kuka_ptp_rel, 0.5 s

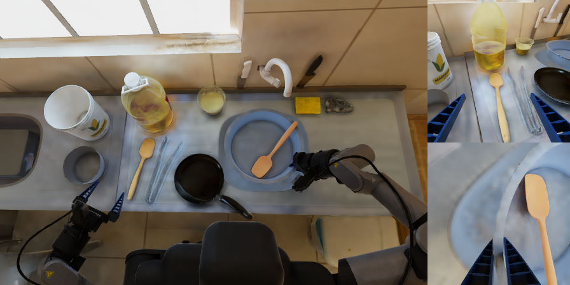R joints -83 -97 87 -111 64 -52 -28, 357 -253 49, 11 38 -92, 59 72 37, 13. L joints 27 22 69 -122 -67 -80 -37, 244 418 166, 89 -36 -26, -37 -93 0, 101. Camera 150 -15 1054, 29 7 -95, 2 -100 -7

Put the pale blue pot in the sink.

R: PTP_REL {A1 2.44, A2 2.80, A3 1.87, A4 1.04, A5 2.36, A6 3.74, A7 -0.15}
R: GRIP(0.0)
